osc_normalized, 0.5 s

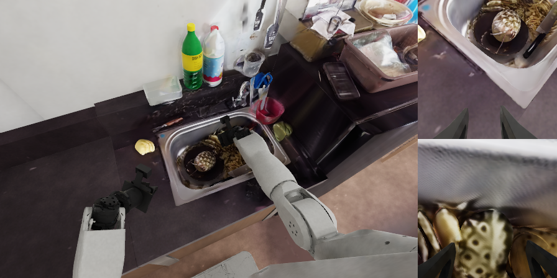R 691 -289 -74, 63 7 -77, 12 -99 0, 70. L 483 115 131, 41 -51 -75, -78 -63 0, 32. Base. Head -24 58. Camera 178 30 831, 49 -22 -84, -40 -92 0

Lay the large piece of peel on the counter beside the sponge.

[0.027, 0.007, -0.028, 0.004, 0.003, -0.001, -0.54, 0.000, 0.000, 0.000, 0.001, -0.005, -0.001, 0.29, 0.000, 0.000, 0.000, 0.000, 0.000]
